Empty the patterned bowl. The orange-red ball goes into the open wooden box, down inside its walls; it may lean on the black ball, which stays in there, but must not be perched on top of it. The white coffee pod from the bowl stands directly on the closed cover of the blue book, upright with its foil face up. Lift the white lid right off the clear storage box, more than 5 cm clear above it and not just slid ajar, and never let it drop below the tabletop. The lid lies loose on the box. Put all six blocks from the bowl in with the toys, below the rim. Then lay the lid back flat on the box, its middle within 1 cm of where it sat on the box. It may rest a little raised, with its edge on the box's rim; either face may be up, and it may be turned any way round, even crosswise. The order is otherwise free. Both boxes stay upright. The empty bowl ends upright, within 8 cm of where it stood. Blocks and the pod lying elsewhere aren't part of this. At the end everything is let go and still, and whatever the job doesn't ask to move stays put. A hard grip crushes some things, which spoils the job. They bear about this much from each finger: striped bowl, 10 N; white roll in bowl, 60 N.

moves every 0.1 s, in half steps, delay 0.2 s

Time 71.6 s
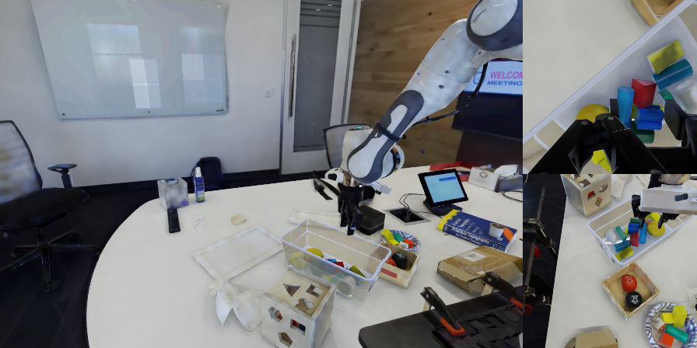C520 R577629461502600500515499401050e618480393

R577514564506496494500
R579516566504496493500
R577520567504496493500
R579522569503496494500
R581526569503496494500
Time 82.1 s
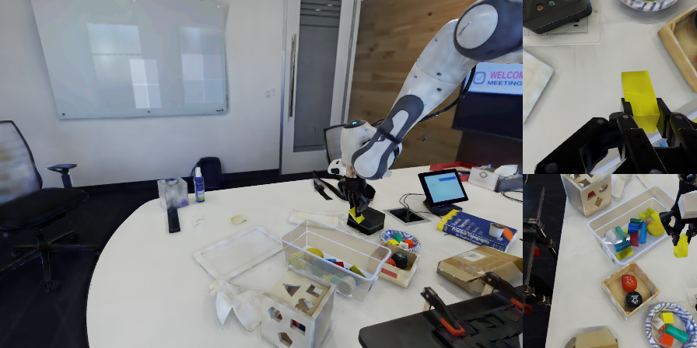C520 R585623480521596517528511405028e612482393

R425480472514500486490
R425482478516502487490
R424482482517502486490
R449486497514502489490
R446490499514502489490
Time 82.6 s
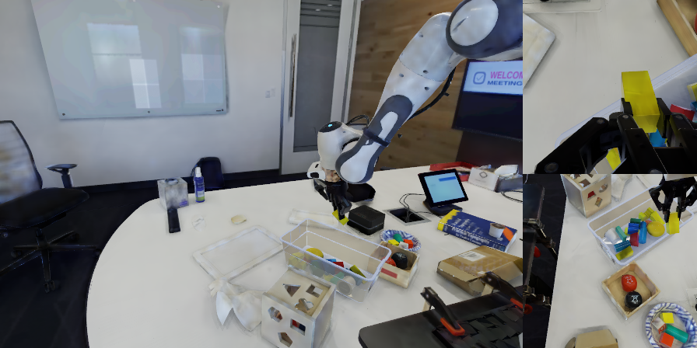C520 R568621472526594522531514406028e603481388

R441494499516500490490
R428498498517500489490
R443502502516500490490
R443522502517500489490
R445540507519500487490
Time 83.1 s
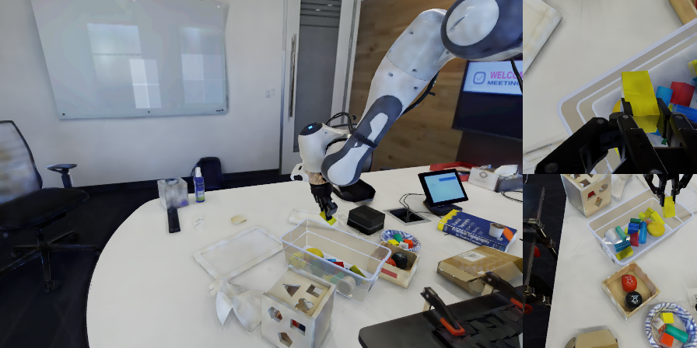C520 R555620467529592527534516407028e596483385

R459540512517500489490
R472560517517500489490
R487576524517500489490
R496584527518500490490
R496594527516500493490
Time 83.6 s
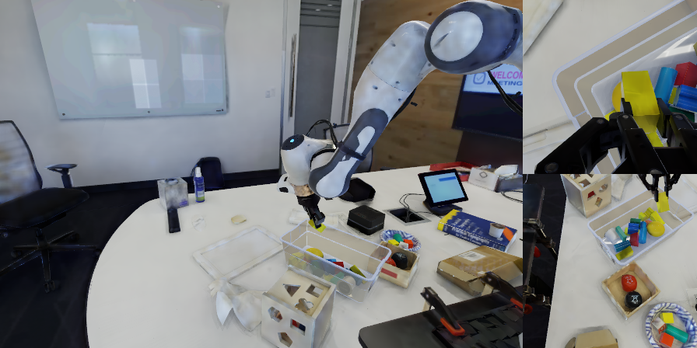C520 R548628465533589531537518409028e589489385

R491598525514500497490e463584525
R487580527513500502490
R486566528511500503490
R484554527510500504490
R484534527510498504490
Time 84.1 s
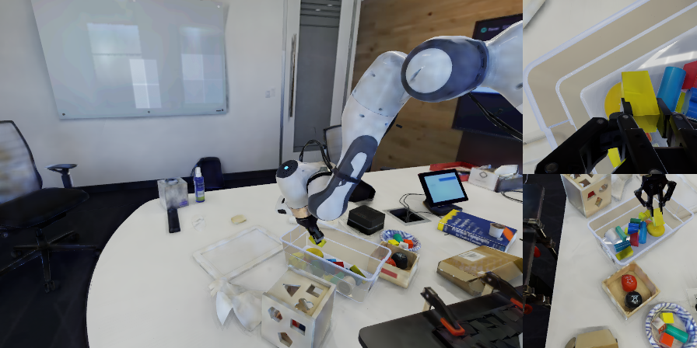C520 R550644465538586533537519409028e583500388

R484522524510498504490
R487510521510500504515
R489506520510500504515
R490504518510500504515
R491504517510500504508
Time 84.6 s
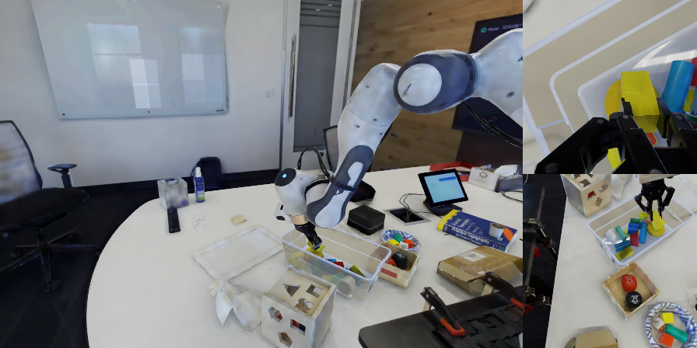C520 R549648466538586534537519409034e582504390

R494476514507500504500
R497446508
R499426504496500507500
R504414499487500513500
R513416490477498520500
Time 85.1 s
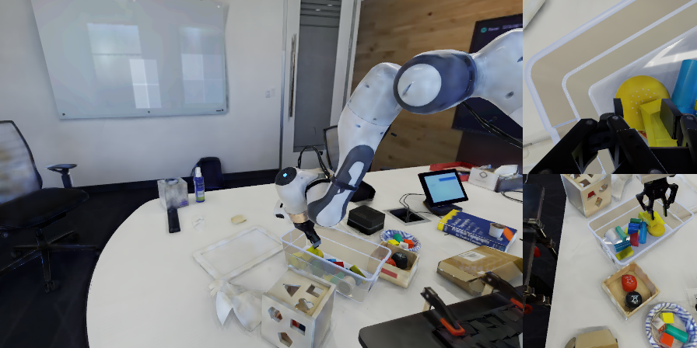C520 R547644469535586537536524410043e584502390

R521424479467498527500
R524432473463498531500
R524436471462496532500
R517452469472496522500
R509466469481494513500
